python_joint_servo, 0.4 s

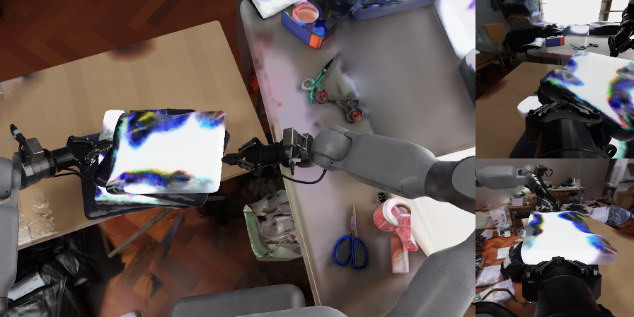R joints -137 -47 71 94 82 17 -28, 501 4 126, 17 88 -45, 98 -18 1, 0. L joints 27 -35 -4 -75 -32 17 65, 585 266 124, 40 -75 -52, -89 -46 -1, 0. Camera 114 6 1187, 34 -4 -94, -12 -99 0
right.servo_j([-2.389, -0.812, 1.246, 1.640, 1.431, 0.303, -0.486])
right.gripper.move(0.000)
left.servo_j([0.477, -0.606, -0.064, -1.317, -0.558, 0.294, 1.136])
left.gripper.move(0.000)

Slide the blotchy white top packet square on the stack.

right.servo_j([-2.383, -0.811, 1.250, 1.807, 1.425, 0.264, -0.286])
left.servo_j([0.285, -0.718, 0.027, -1.058, -0.484, 0.184, 1.307])
